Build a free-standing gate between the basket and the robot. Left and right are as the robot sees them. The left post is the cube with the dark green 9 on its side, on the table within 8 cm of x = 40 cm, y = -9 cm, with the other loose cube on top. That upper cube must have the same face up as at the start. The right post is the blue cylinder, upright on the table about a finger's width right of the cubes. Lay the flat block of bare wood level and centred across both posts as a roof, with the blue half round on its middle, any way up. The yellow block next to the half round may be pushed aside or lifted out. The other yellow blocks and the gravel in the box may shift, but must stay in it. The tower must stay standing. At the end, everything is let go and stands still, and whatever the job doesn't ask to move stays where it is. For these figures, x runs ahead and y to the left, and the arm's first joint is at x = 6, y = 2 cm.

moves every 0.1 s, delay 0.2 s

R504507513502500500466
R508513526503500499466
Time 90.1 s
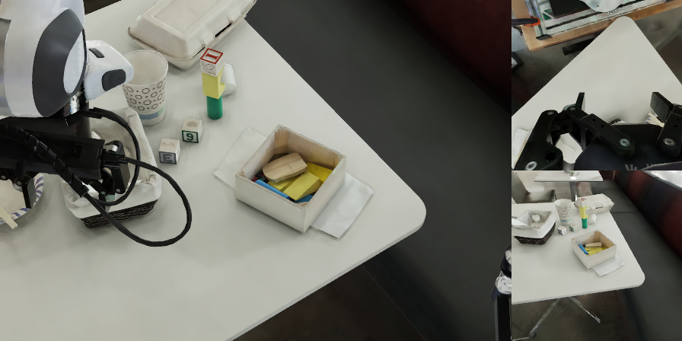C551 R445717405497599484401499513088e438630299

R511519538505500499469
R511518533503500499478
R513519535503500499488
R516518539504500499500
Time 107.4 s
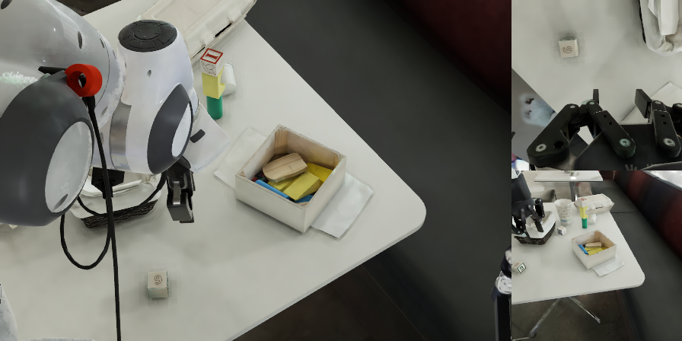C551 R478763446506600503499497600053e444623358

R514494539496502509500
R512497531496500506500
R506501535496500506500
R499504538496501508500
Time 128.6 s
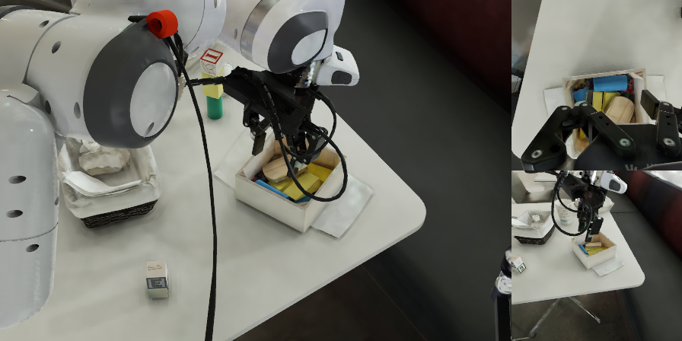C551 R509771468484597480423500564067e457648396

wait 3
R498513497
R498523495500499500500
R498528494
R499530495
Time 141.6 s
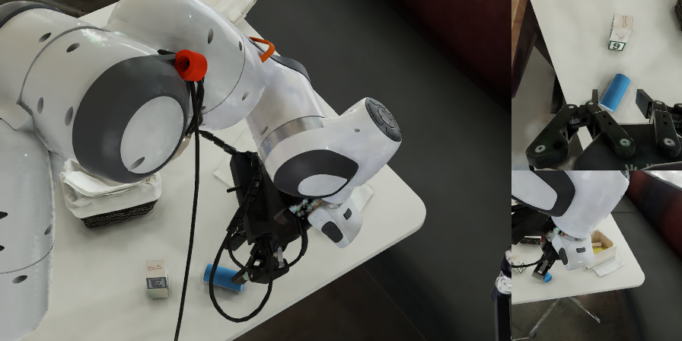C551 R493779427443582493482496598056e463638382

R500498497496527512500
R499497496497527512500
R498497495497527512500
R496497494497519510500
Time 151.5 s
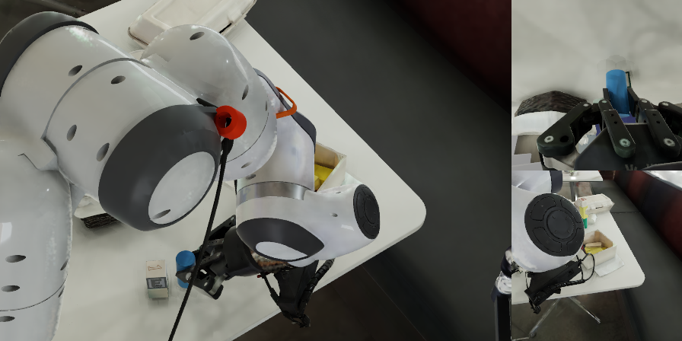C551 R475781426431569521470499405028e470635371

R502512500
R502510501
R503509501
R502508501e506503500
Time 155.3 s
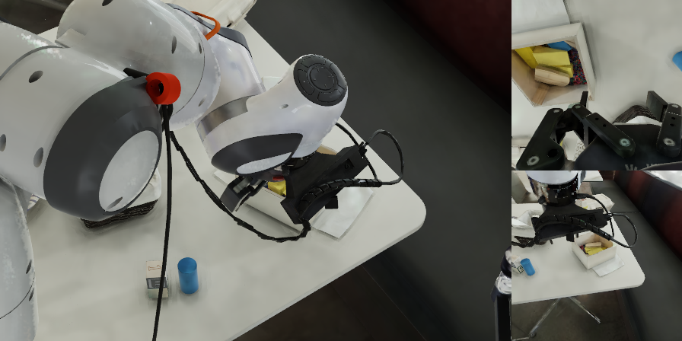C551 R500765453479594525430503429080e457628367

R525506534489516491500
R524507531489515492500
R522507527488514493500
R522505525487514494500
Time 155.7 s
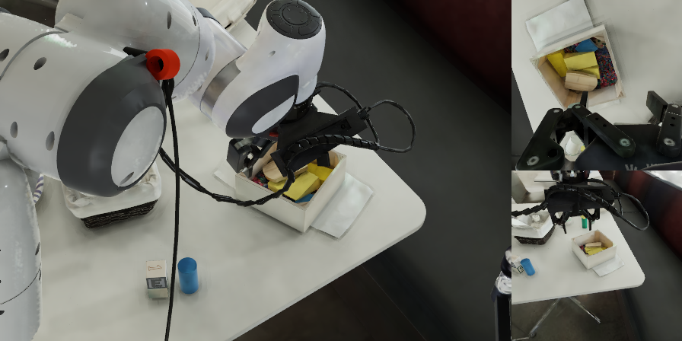C551 R507763466494598517418505443080e457632374

R516505520490511495500
R513508517491508496500
R511512513492506497500
R510513511492505497500
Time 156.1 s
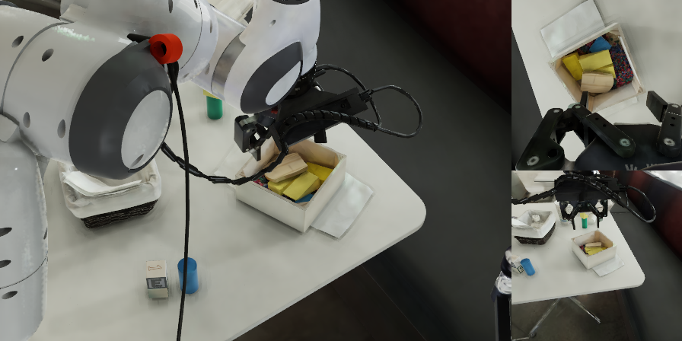C551 R511763472500599510412505452080e458635380

R509513510493505497500
R508512510493505497500
R507511509493504497500
R507510509493504497500
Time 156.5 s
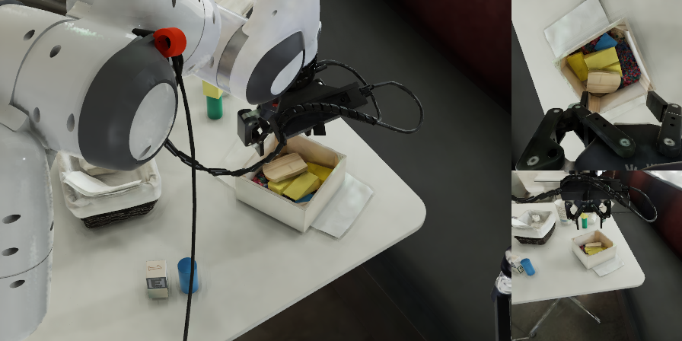C551 R512765475501600508411505455080e458638384

R507509508494504497500
R506508505494503497500
R505506502494502498500
R505505500495502498500
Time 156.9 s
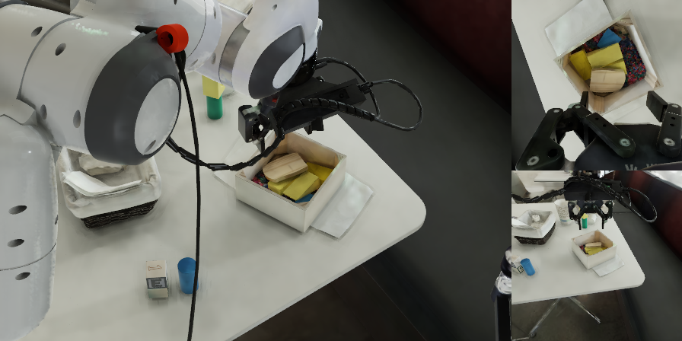C551 R513767478502600506410505457080e459640387

R505504500495502498500
R504504499495502498500
R503504500496501498500
R502503501
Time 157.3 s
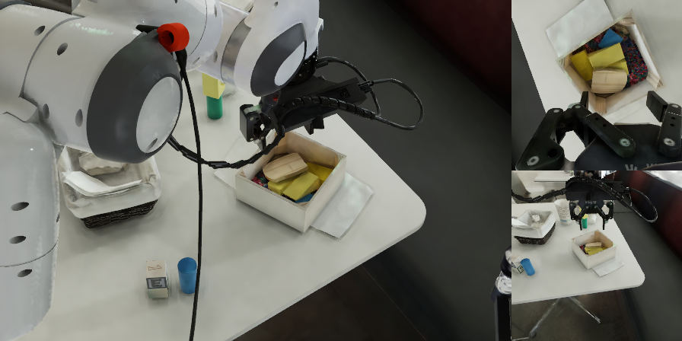C551 R514767477503600503409504458080e459641388

R501502501
hold
hold
hold
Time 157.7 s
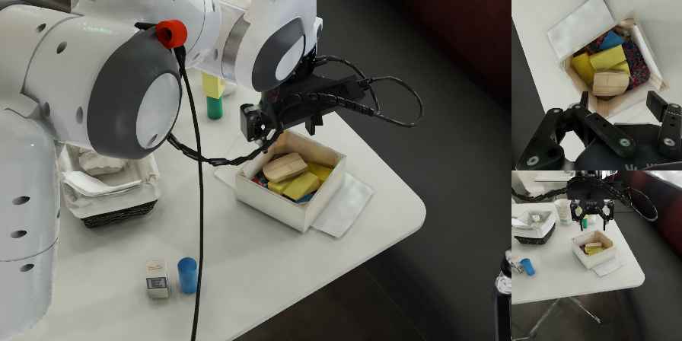C551 R514768478505600501409505458080e458642389

hold
R499499499
R499499499
R499499499
R499499499
R499499499
R500512496
R502524492
R502535493
R503540496
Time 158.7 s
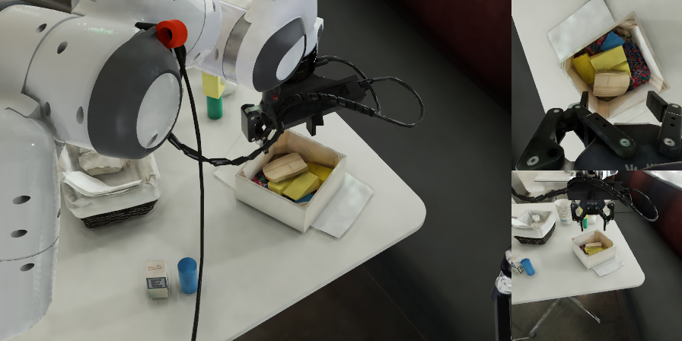C551 R514770477504600500409504458080e459643390

R504537499
R504532502
R503525504
R503520505
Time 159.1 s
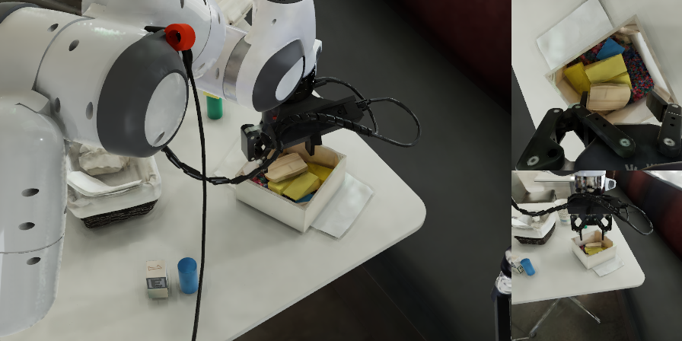C551 R514780475505600498409503458080e460646393

R502516506
R502513506503500500500
R502513506503500500500
R502513507503500500500
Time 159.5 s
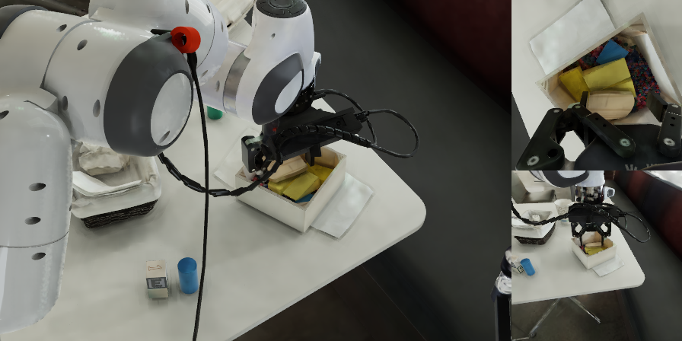C551 R514784474505600498409504458080e460648395

R502514508503500500500
R502513508504500500500
R502511508504500500500
R501508508504500501500
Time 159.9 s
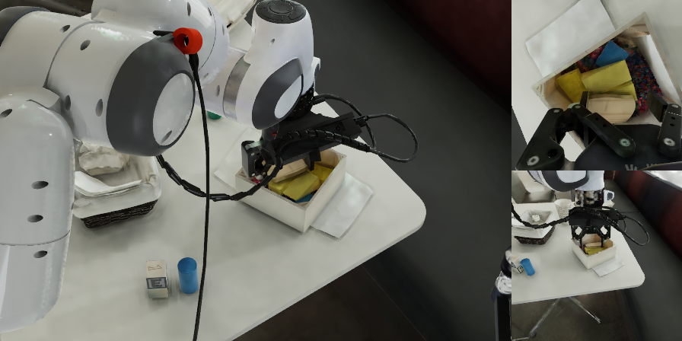C551 R514787474505600497409504458080e461650396

R501506508503500501500
R501505508504500501500
R501504508504500501500
R501505508504500501500
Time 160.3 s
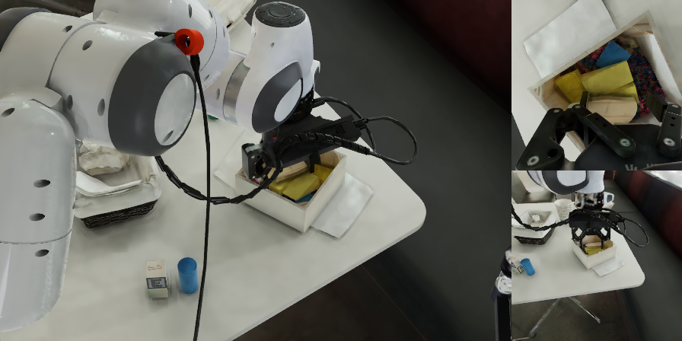C551 R515788474506600497409504458080e461650397

R501505506503500501500
R501504504
R501502502
hold
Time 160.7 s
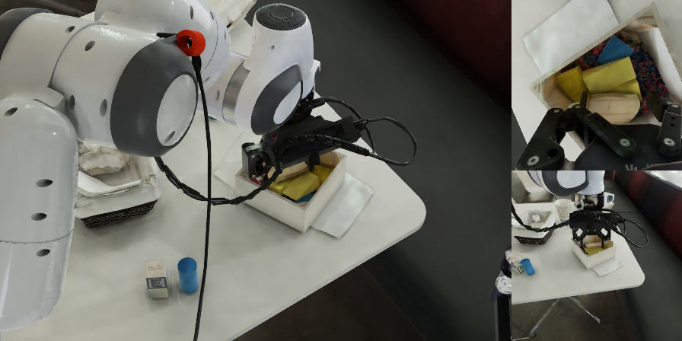C551 R515788475505600500409505458080e461651397

hold
hold
hold
hold
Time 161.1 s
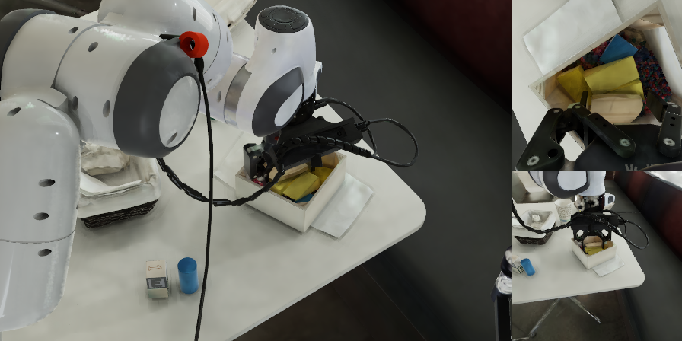C551 R515789476505600501409505458080e462651397

hold
R500499499500500500460
R500499499500500500460
R500499499500500500460
R500499499500500500460
R500499499500500500460
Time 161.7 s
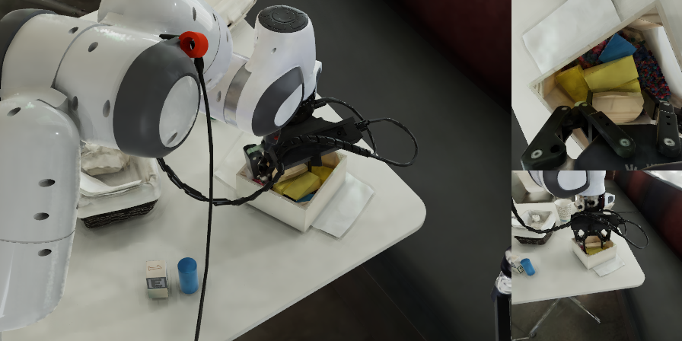C551 R515789476505600501409505458067e462651397

R500499499500500500460
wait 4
R500493496
R500487492
R500472487
R501459482
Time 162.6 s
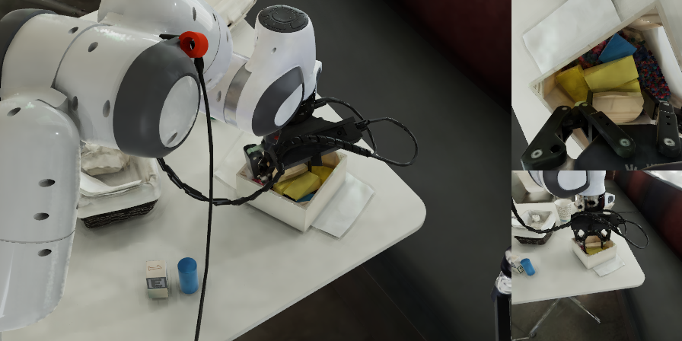C551 R515788476505600501409505458067e461650396

R499441481
R496428480
R487436475499493502490
R480450470500486503490
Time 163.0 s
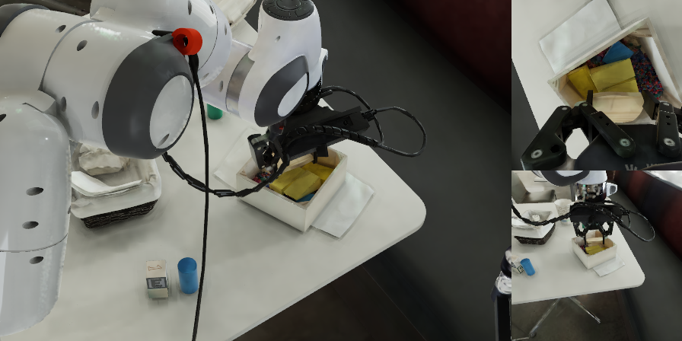C551 R517776475505600503409506459067e460644390

R472471462501480505490
R467486458502477507490
R464494457503476508490
R465495459504475508490
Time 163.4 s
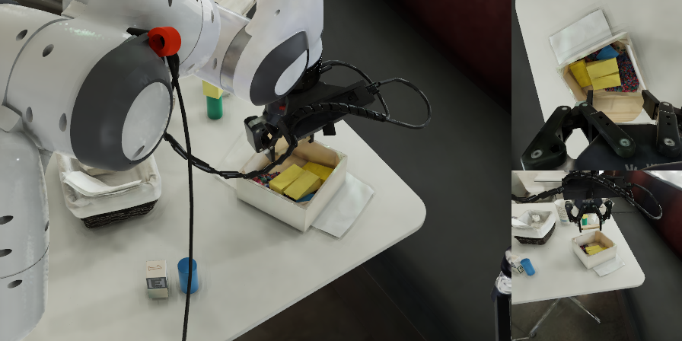C551 R513764469502600506416505446067e457636381

R466494462505475508490
R467493463505475508490
R467494464504475508490
R467495464503475508490
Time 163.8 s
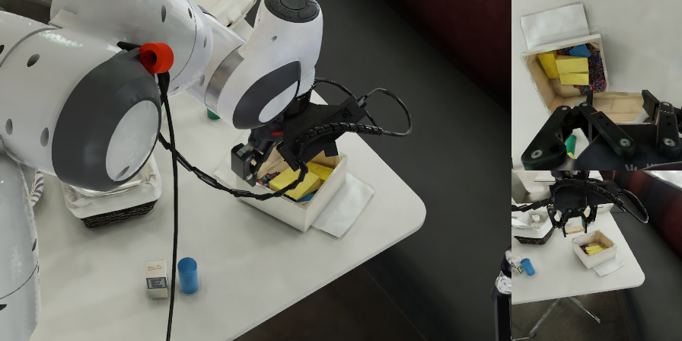C551 R503763458489599508435499424067e456630372

R466497464502475509490
R465497464502475510490
R465499464501475510490
R466500464500475510490
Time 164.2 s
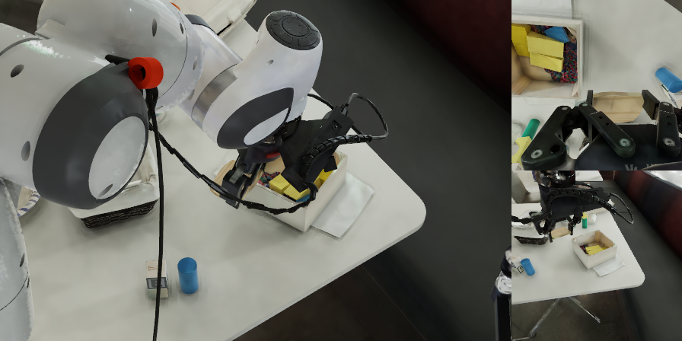C551 R496764450481598508453498412067e454628367

R466501464500474510490
R467502465499474510490
R467502465499475510490
R468502465498475510490
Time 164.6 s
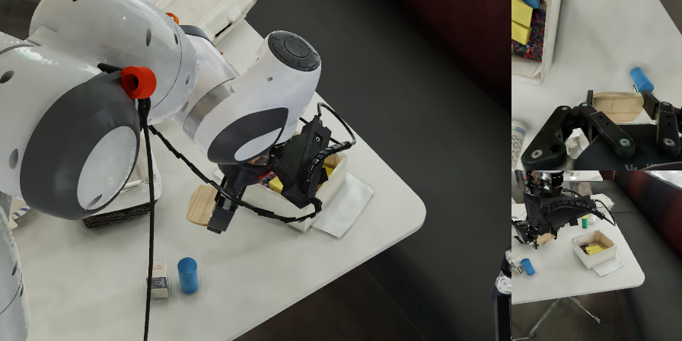C551 R487766440471596502479495402067e453626364

R477499474498483508490
R480501477498483507490
R483502478497483506490
R486503481497485505490
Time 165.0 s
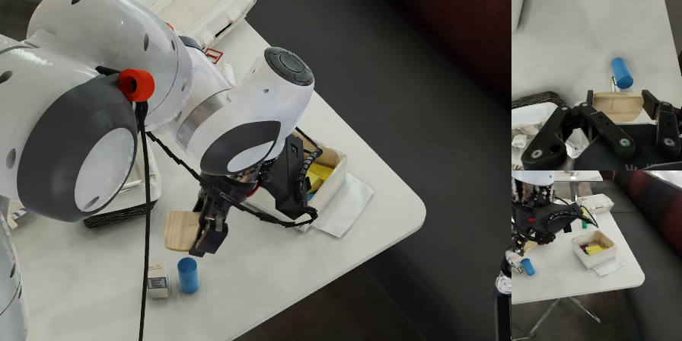C551 R479768432463593494502494400067e453626363

R491507484497490503490
R496511488497494502490
R499513490497496501490
R501513492497497500490
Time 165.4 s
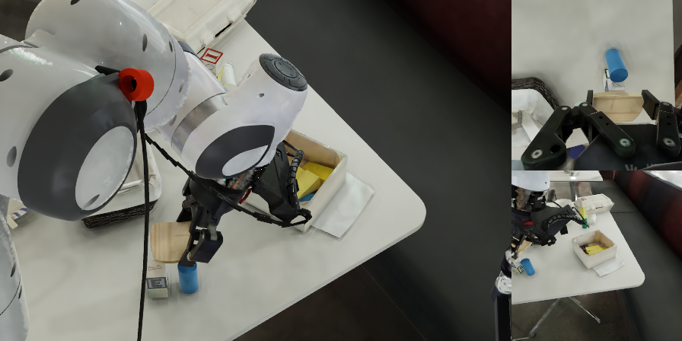C551 R474769428459591489514494401067e453626364

R502513494497498500490
R503513496
R503513497
R503513498
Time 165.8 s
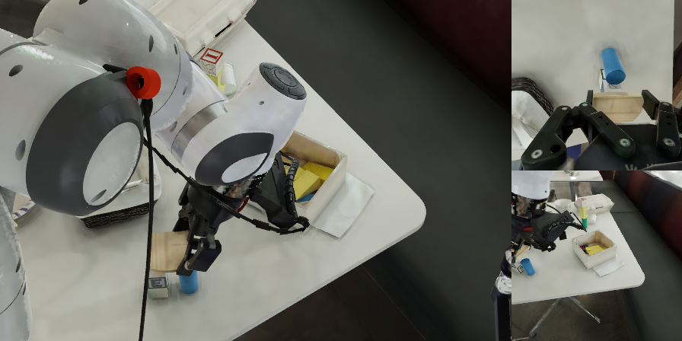C551 R473773426458590487516493402067e454627366

R503510499
R503507499
R503504500
R504503500
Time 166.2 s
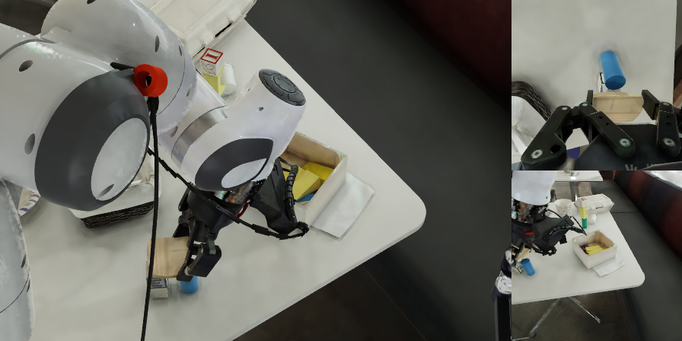C551 R473775425458590486517492402067e455628367

R504503500
R504503500
R503503500
R503502500
R503501500
